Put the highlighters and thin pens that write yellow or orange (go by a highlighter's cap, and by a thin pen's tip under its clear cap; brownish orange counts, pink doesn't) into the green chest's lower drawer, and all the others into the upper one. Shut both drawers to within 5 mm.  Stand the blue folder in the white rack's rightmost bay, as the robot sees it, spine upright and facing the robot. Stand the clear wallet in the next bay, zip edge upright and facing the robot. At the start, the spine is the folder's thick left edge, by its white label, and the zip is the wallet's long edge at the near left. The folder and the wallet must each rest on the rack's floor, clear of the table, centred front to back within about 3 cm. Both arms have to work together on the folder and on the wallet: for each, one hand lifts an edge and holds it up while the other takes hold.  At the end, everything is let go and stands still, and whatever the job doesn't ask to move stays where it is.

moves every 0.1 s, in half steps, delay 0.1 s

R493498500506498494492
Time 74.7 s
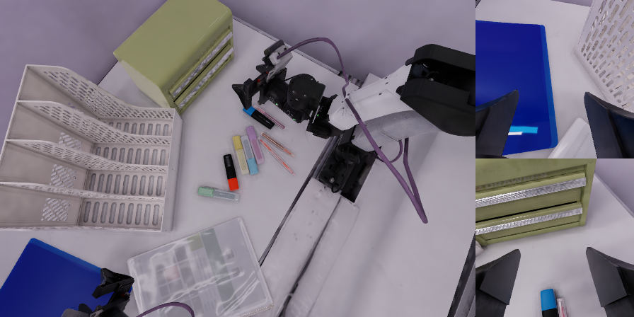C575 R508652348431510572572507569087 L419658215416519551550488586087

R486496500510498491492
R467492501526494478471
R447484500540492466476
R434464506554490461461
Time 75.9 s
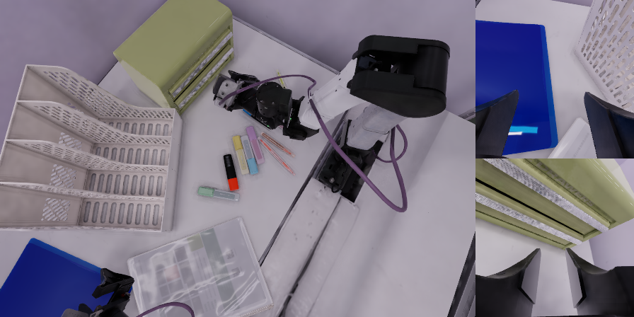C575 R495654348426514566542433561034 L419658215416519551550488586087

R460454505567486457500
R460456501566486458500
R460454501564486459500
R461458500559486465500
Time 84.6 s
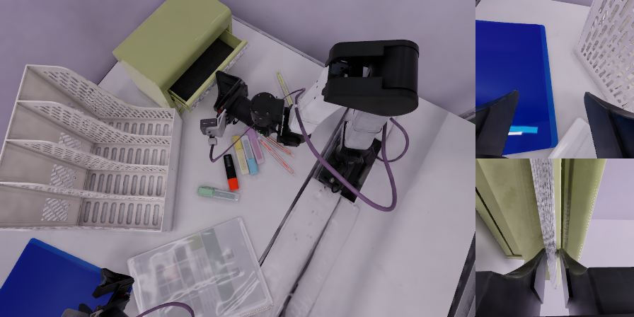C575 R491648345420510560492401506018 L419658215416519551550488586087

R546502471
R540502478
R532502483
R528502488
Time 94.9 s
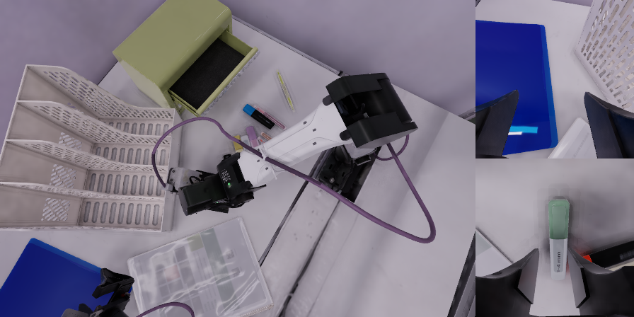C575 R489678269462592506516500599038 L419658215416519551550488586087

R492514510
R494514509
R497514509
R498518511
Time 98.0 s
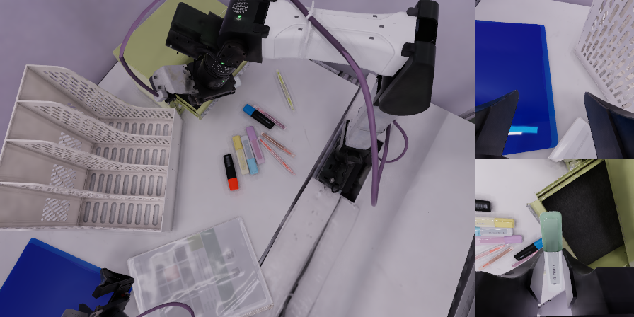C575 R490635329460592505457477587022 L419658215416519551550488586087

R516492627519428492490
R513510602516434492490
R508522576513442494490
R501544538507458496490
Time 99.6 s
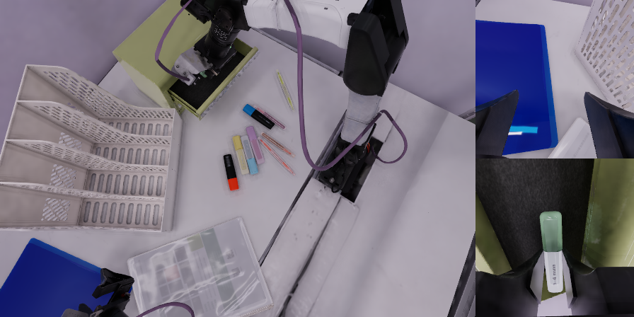C575 R488650358462592502427468560027 L419658215416519551550488586087

R512522492495496496500
R512522492495496496500
R512520492495496496500
R512520492495496496500
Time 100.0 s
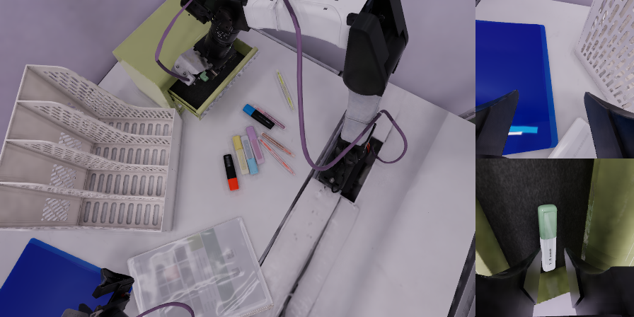C575 R488651358462592502427468560031 L419658215416519551550488586087

R512520492495496496500
R512520492495496496500
R513520494495496496500
R512518492495496496500
R508514494
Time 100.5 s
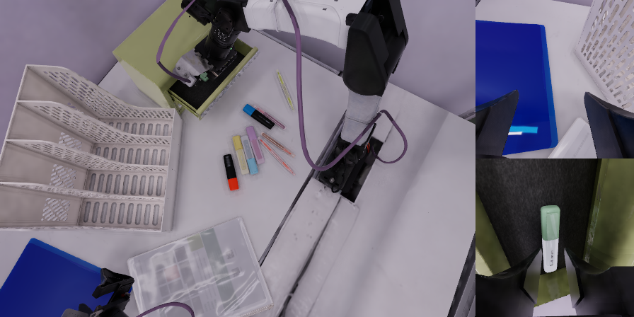C575 R488652357463593501426469559031 L419658215416519551550488586087

R505510497
R506508498
R506510498
R506508498
R506508498
R506508498
R506508498
R506508498
R505508497
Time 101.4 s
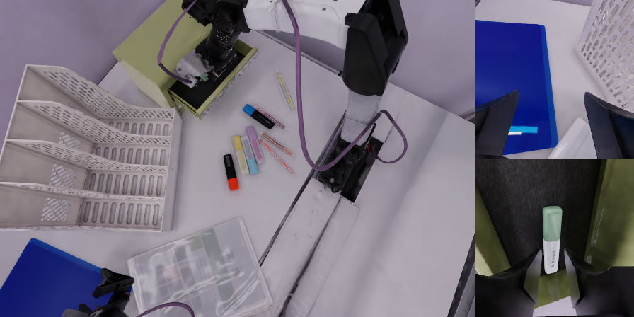C575 R488652357463593501425470559031 L419658215416519551550488586087

R505506497
R504504495
R503504498
R503502498
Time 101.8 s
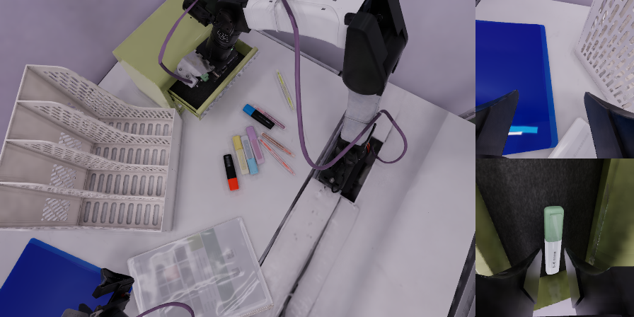C575 R489653357463593500425470559031 L419658215416519551550488586087

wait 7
R505492497
R508482494
R514452488
R519422485
R528394477501508504500
R533372473502514511500
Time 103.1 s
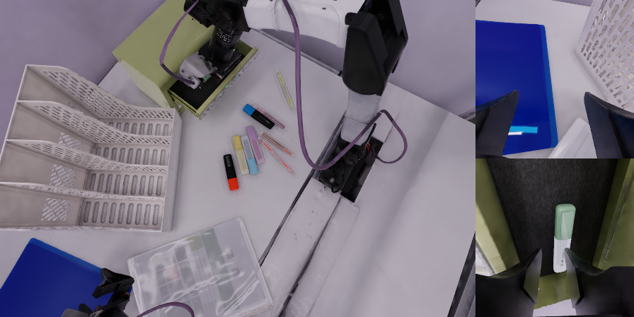C575 R492652355467594497424475560031 L419658215416519551550488586087

R560398452499534513500
R581434438495554513500
R596478431489568512500
R594506432488576511500
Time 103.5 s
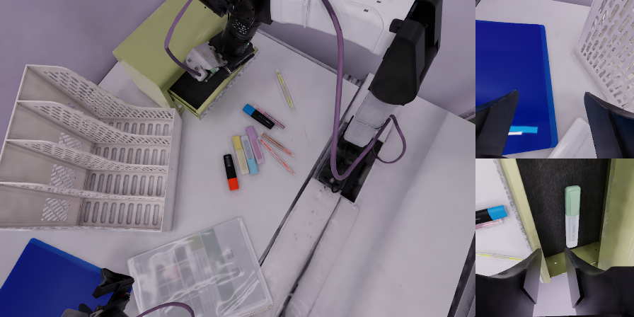C575 R502642348464593500434475571031 L419658215416519551550488586087

R573516444490580514500
R562518453491582516500
R554522461492584517500
R549524465492584517500
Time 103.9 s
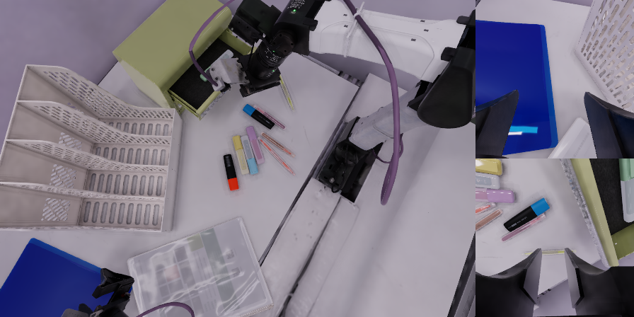C575 R517648337465594504462482591031 L419658215416519551550488586087

R544530468494584516500
R542534469494586516500
R540536473495586518500
R539538476495586518500
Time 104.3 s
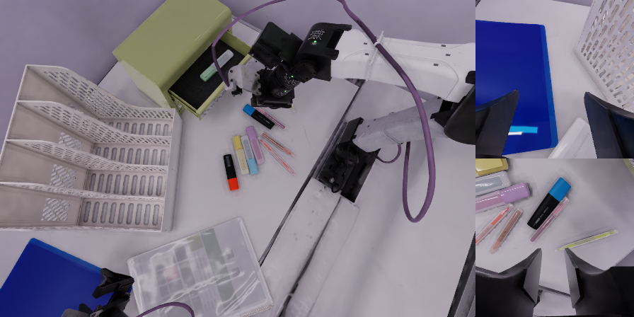C575 R528656328466594511498488599031 L419658215416519551550488586087

R536536478495584518500
R534536479495582518500
R528530484497574517500
R521524488498566516500
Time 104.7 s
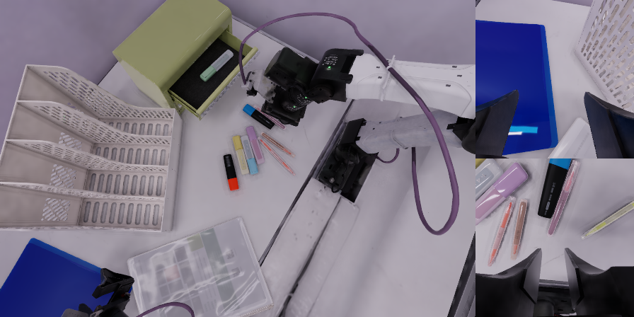C575 R537664322469594516534495594031 L419658215416519551550488586087

R508512497503550515500
R499506503505538514500
R494498506507528510500
R494496509507522510500
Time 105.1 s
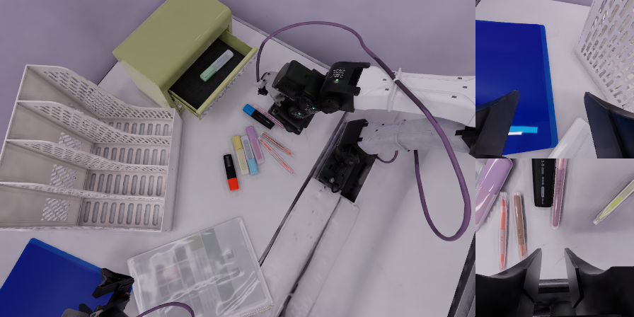C575 R541669318471594520554499584031 L419658215416519551550488586087

R492496510508518509500
R497498509507516507500
R495496511509514506500
R495496511509512506500
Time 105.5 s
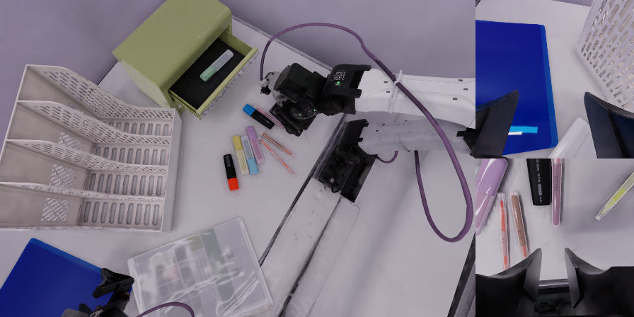C575 R541669318472594520560501580031 L419658215416519551550488586087

R497496509510512508500
R497498509510514508500
R495494511510512508500
R492492513509508506500
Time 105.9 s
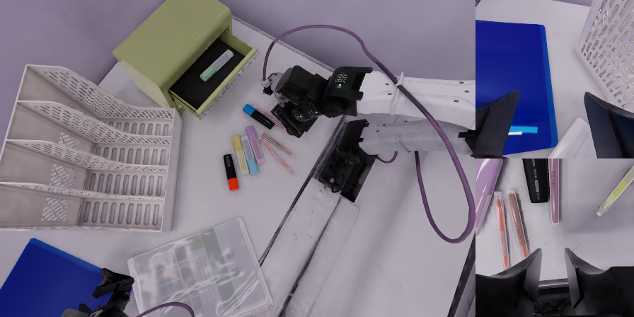C575 R542670317472594521563501578031 L419658215416519551550488586087

R490492514509506506500
R490492514509506506500
R490492514511506505500
R490492514511506505500
R490492514511506505500
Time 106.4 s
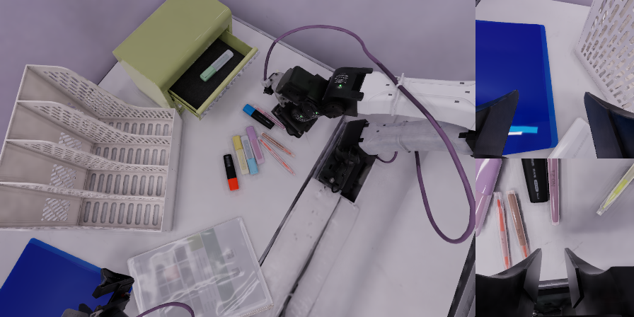C575 R542670317472594521564501577031 L419658215416519551550488586087

R490492514511504505500
R490492514509504506500
R490492514511504505500
R490492514511504505500
R490492514511504505500
R490492514509504506500
R490492514509504506500
R492492513509504506500
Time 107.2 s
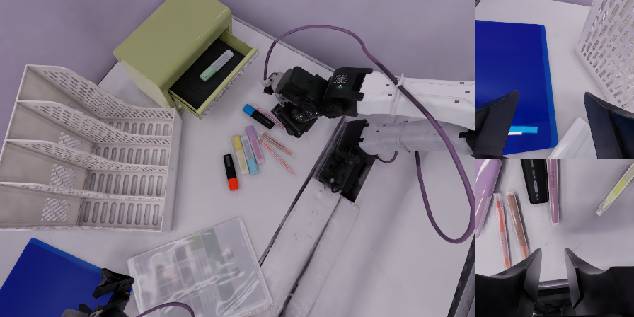C575 R542670317472593522564501577031 L419658215416519551550488586087

R493492512508504504500
R493494512508504504500
R492494510507504503500
R494494509507504503500
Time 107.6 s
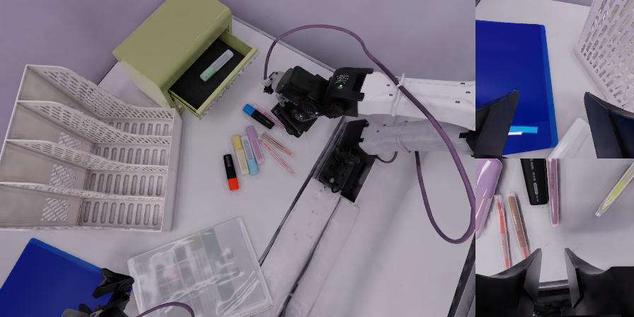C575 R542670317471593523564501577031 L419658215416519551550488586087

R494494509507504503500
R494494509507502503500
R494494509507502503500
R494494509507502503500
R494494509507502503500
R494494509507502503500
R490498514507502503500
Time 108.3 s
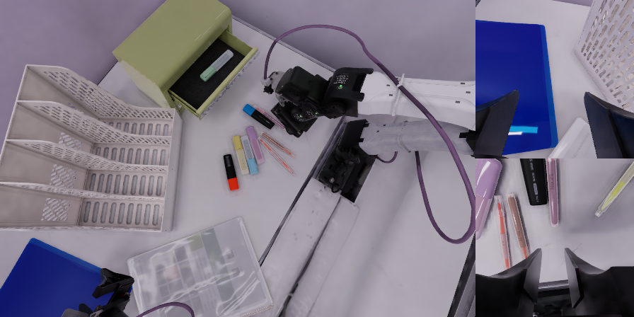C575 R542670317472593523564501577031 L419658215416519551550488586087

R488502515505500504500
R485506517
R487510516
R487514516503496501500
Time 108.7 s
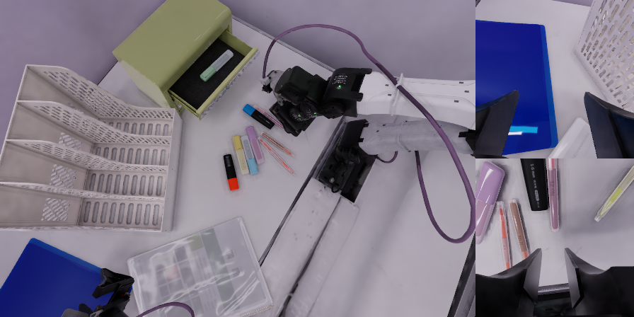C575 R540670319470592525564500577031 L419658215416519551550488586087

R490514517
R488514518501494502500
R487514516501494502500
R487512513501494502500
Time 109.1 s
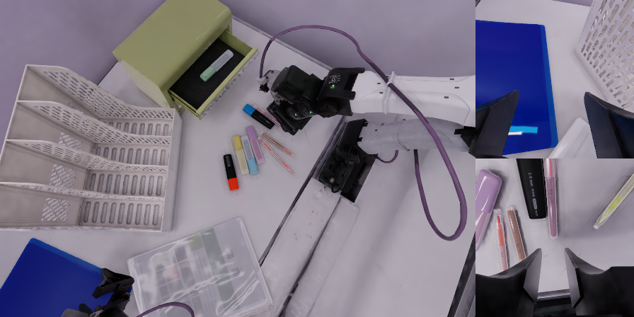C575 R539672321471592525564499577031 L419658215416519551550488586087

R488514508499494503500
R488514508
R490516507
R490516507
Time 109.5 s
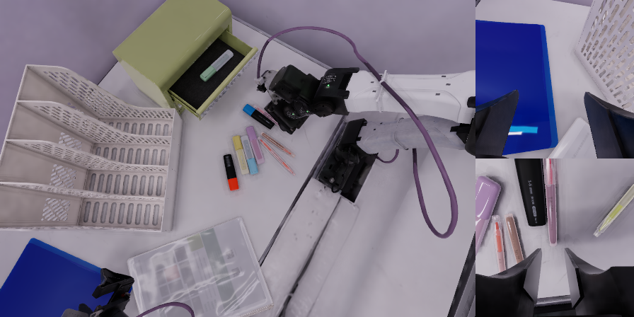C575 R538674322470592525563499578031 L419658215416519551550488586087

R490518507
R491516508
R491516508
R491516508
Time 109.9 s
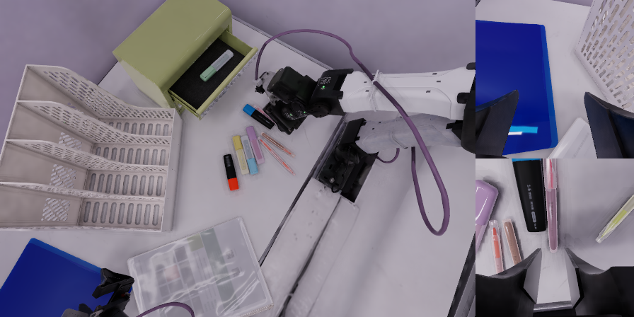C575 R537677322470592525563499578031 L419658215416519551550488586087

R490516507
R490518507
R490518507
R492512506
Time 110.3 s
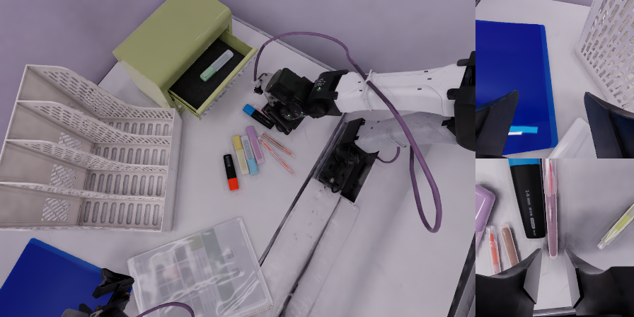C575 R536679323470592525563499578031 L419658215416519551550488586087

R493512504
R495512503
R497516502
R500500500500500500500
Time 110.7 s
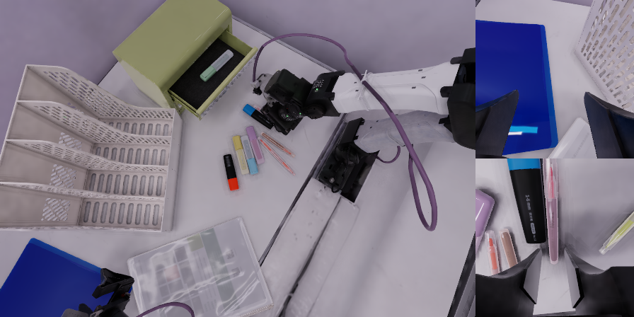C575 R536680323469592525562499578031 L419658215416519551550488586087

hold
R502498499
hold
R496498505
R494498509
R491496511
R486496515
R481496515
R483496514500500500470
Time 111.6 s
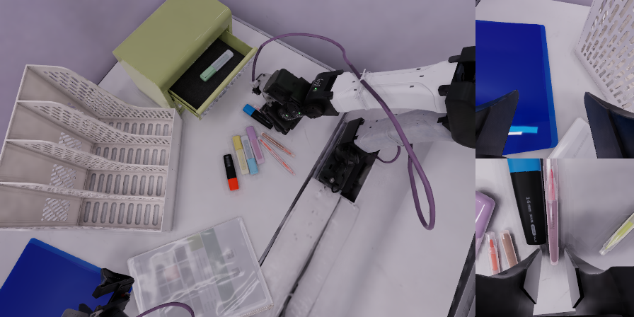C575 R535680324470592525562499578031 L419658215416519551550488586087

R486496512501500502470
R491496511501500502482
R490496507499500503491
R490496507499500503491
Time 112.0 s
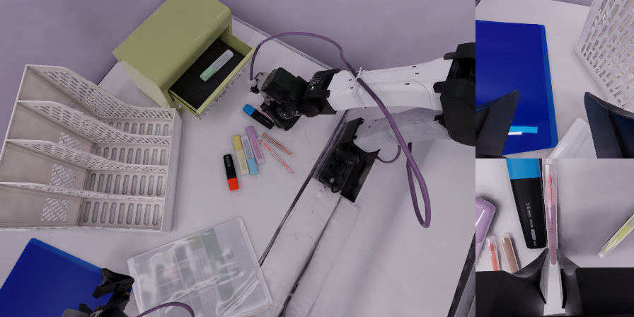C575 R534680324471592525563498578010 L419658215416519551550488586087

R490496507499500503491
R490496507
R490496507
R490496507
R490496507
R490496507
R490496507
R490496507
R492496506
R492486506
R493476504
R496448501
R499420498499496503491
R502392492506476506491
R509380484508454504491
R522384475511436498491
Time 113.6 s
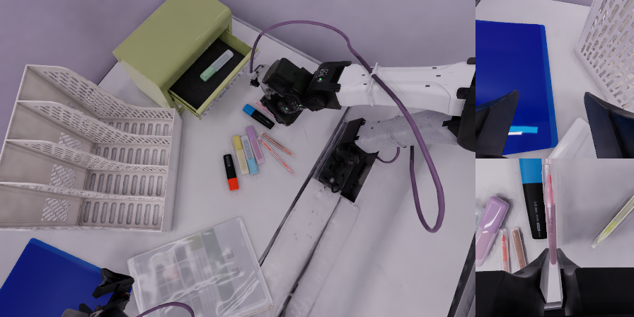C575 R533670325467591526560499580010 L419658215416519551550488586087

R529390471510426493491
R521400474512422492491
R512406478512420492491
R487416492513418494491
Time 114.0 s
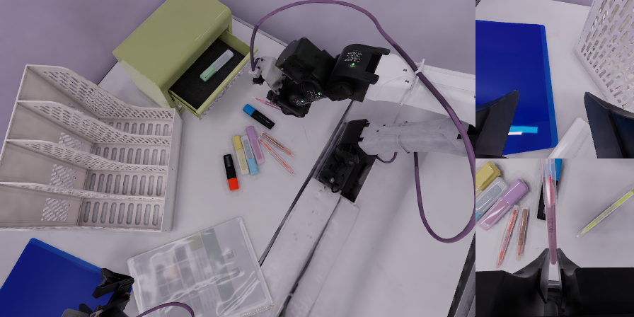C575 R535654323459589522533492594010 L419658215416519551550488586087

R469422504513418494491
R440438521514418495491
R420448535514418495491
R399458547514418500491
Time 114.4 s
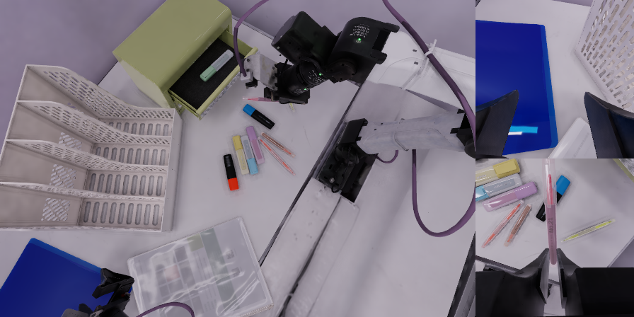C575 R529643326456589512497486599010 L419658215416519551550488586087

R383458555514418503491
R376458560516418506491
R373458562516418509491
R373458559514416507491
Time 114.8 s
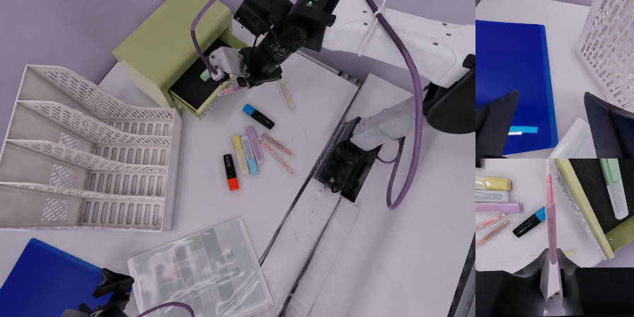C575 R512639336456590501462480590010 L419658215416519551550488586087

R378458558513418505491
R398478545511428505491
R424498530507438503491
R463528510503458501491
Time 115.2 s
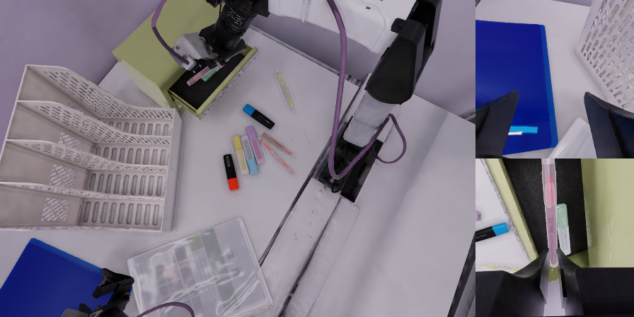C575 R491636348456589493434473570010 L419658215416519551550488586087

R478542503499472503491
R486550500498484504491
R485558503496490505491
R482556505496494505491
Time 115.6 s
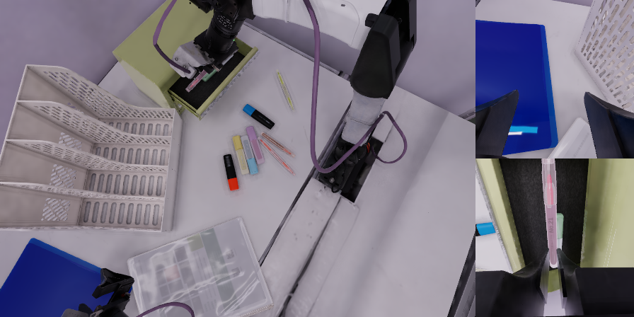C575 R488643350458590489425473560010 L419658215416519551550488586087

R480552506494494506491
R482540505494496506491
R483532504494496506491
R488522501494496506491
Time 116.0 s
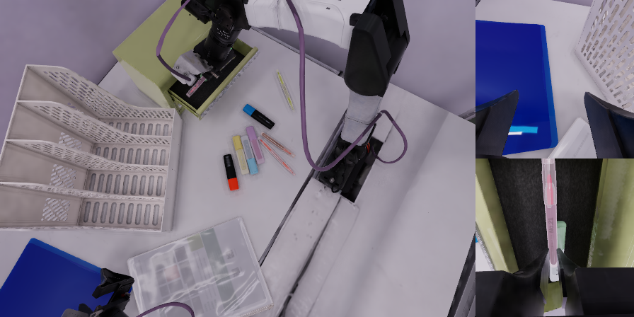C575 R486650351458590489425472560010 L419658215416519551550488586087

R492518498494496506491
R495512496495496503514
R497510495494496502510
R498506494494496502509
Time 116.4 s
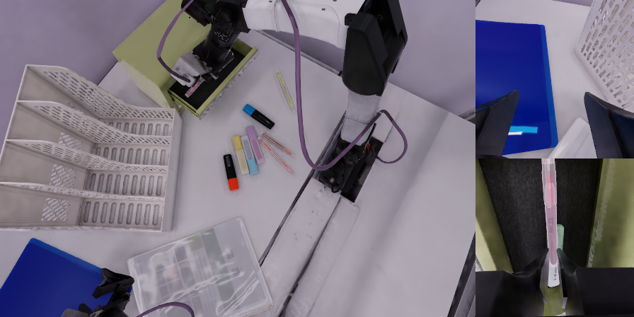C575 R485652352457590490425471559016 L419658215416519551550488586087

R498506494494496502500
R498504494494496502500
R498504494494496502500
R500504493494498502500
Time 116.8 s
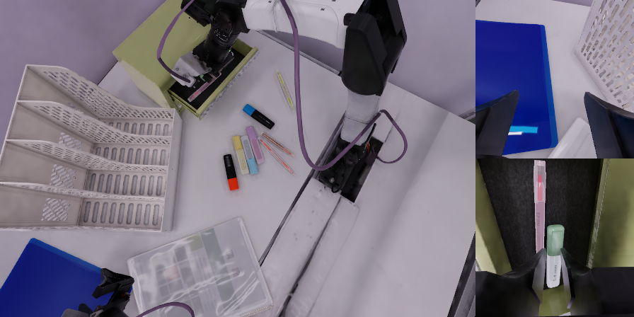C575 R485652352457590489425471559020 L419658215416519551550488586087

R500504493494498502500
R500504493494498502500
R500504493494498502500
R500504493494498502500
R500504493494498502500
R501504494494498502500
R501504494494498502500
R503504493494498502500
R503504493494498502500
R503504493494498502500
R503504493496498501500
R501504494
R501504494
R503504493
R503504493
R503504493
R503504493
R503504493
R501502494
hold
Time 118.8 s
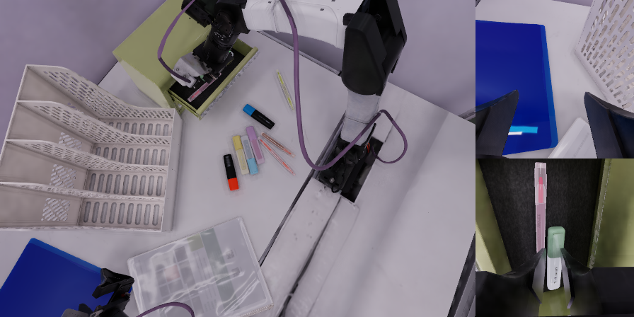C575 R485653351457589488425471559020 L419658215416519551550488586087

hold
hold
hold
R503490498
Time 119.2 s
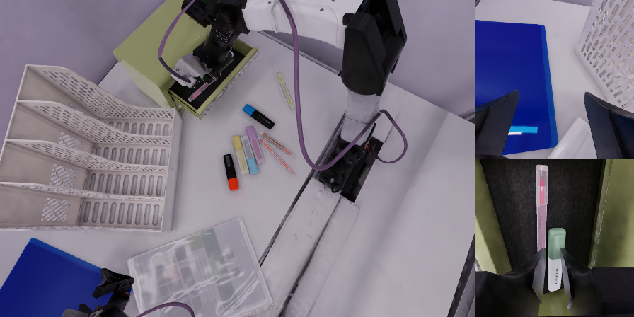C575 R485653351456589487425471559020 L419658215416519551550488586087

R507480496
R513452491
R520424487
R524396482499504503500
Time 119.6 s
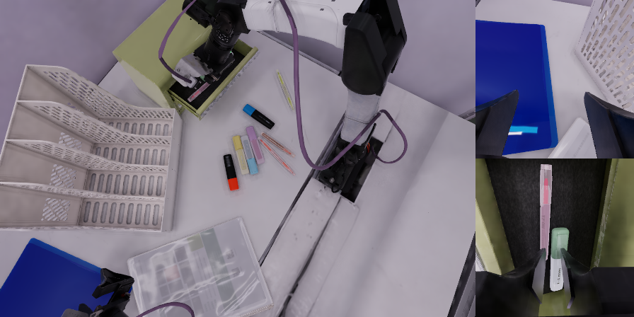C575 R486653350458590486424474559020 L419658215416519551550488586087

R527376479500510507500
R539392471495530513506
R547420466490550517506
R552452463485564520510
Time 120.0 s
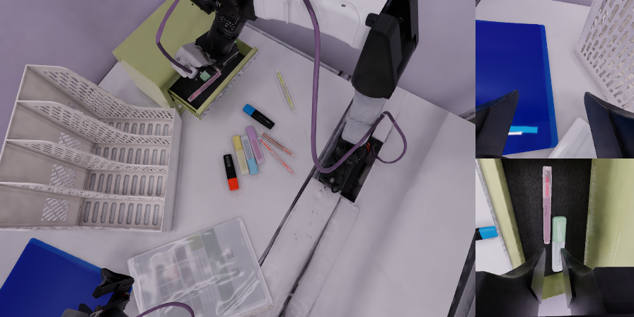C575 R489641348455589488428473564023 L419658215416519551550488586087

R550478464482572520506
R540486473483576521509
R533486480485580524506
R532490483488580525510
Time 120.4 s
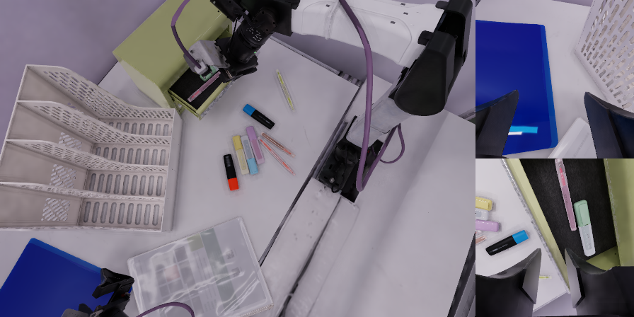C575 R500640341448585494452477585034 L419658215416519551550488586087

R533496480488580525506
R533506480489580527506
R535518481489582527500
R539536483489584527500
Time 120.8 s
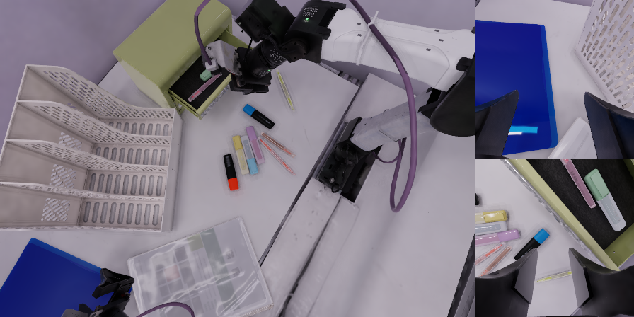C575 R508644335443582507486482597043 L419658215416519551550488586087

R540548485490584528500
R540560488490582528500
R538566489491582530500
R528556495494574531500
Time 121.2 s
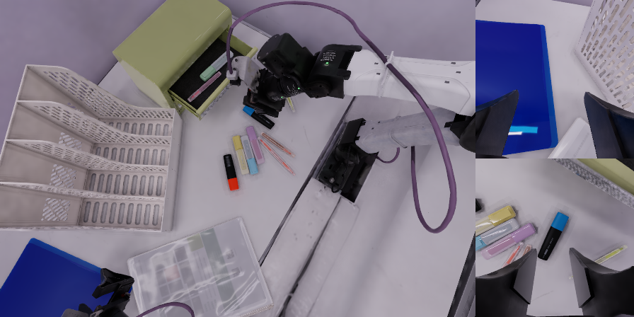C575 R519657328443580520521490597044 L419658215416519551550488586087

R518544502497566528500
R503518512501552526500
R494502516504542524500
R490492517506532520500
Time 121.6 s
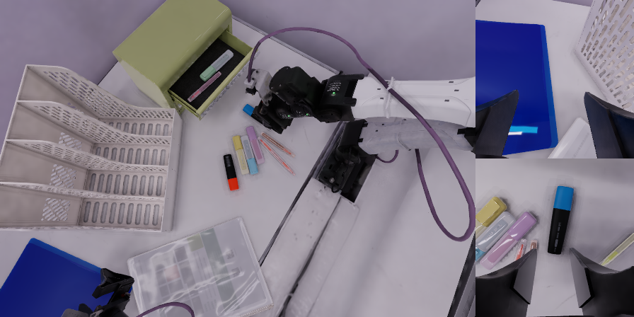C575 R525668324446578530545497589044 L419658215416519551550488586087

R490490514507524517500
R493492514507520514500
R496494512506518513500
R496494512508518512500
